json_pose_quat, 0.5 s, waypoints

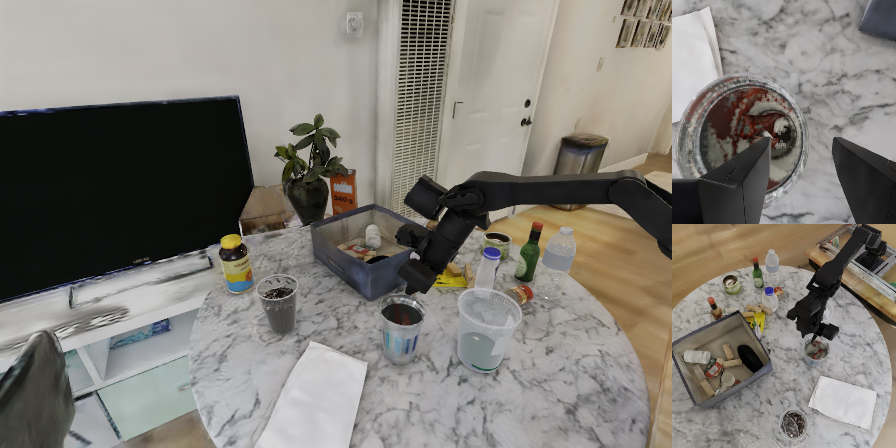R 551 118 152, 35 19 -92, 22 -97 -12, 34. Camera 245 605 574, 67 -60 -44, -68 -73 -3
{"arm": {"position": [0.551, 0.118, 0.152], "rotation": [0.081, -0.974, -0.095, -0.189], "gripper": 0.034}}

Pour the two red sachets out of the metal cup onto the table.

{"arm": {"position": [0.555, 0.118, 0.117], "rotation": [0.081, -0.974, -0.093, -0.190], "gripper": 0.027}}
